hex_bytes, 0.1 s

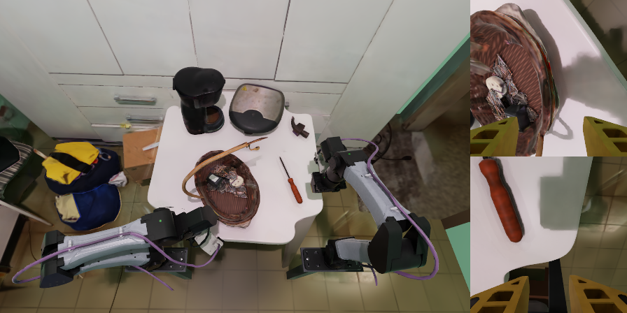R 318 849 346, -1 100 7, 100 0 7, 25. L -83 839 217, 35 87 33, -63 48 -61, 46. Camera 972, 1 87 49, 100 -1 0

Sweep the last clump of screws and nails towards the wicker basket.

800800800800800800BE47FB8037FE7F98037F77EC
